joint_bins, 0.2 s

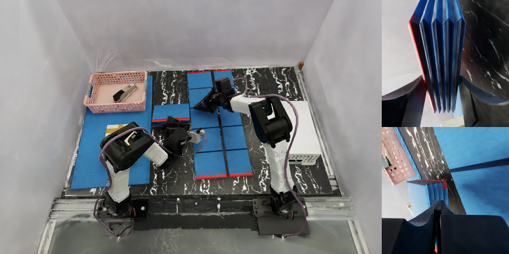R joints 23 127 83 1 -25 70, 462 5 58, 45 65 -62, -35 -51 -79, 0. L joints -46 111 34 54 -40 73, 369 121 67, 95 -4 -30, -30 -1 -95, 41. Camera -200 -12 960, 52 4 -85, 0 -100 -5

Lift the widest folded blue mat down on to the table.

128 128 128 128 128 128 0 128 134 127 136 128 128 74
